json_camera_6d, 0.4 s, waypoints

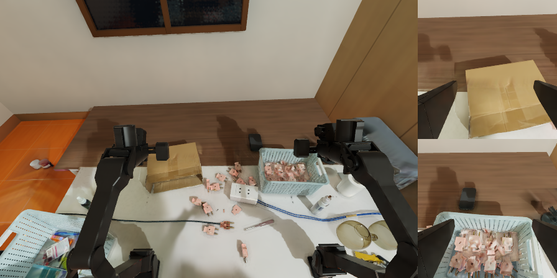R 383 17 674, -1 -18 98, 100 -3 0, 86. L -232 32 686, 0 -18 98, 100 -1 0, 86. Camera 817, -3 -66 -75
{"right": {"position": [0.383, 0.017, 0.674], "rotation": [-0.026, -0.984, -0.176, 1.000, -0.027, 0.001], "gripper": 0.086}, "left": {"position": [-0.232, 0.032, 0.686], "rotation": [-0.013, -0.983, -0.181, 1.000, -0.014, 0.002], "gripper": 0.086}}

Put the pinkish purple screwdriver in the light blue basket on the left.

{"right": {"position": [0.383, 0.017, 0.674], "rotation": [-0.026, -0.984, -0.176, 1.000, -0.027, 0.001], "gripper": 0.086}, "left": {"position": [-0.202, 0.027, 0.696], "rotation": [0.038, -0.988, -0.146, 0.998, 0.047, -0.052], "gripper": 0.086}}
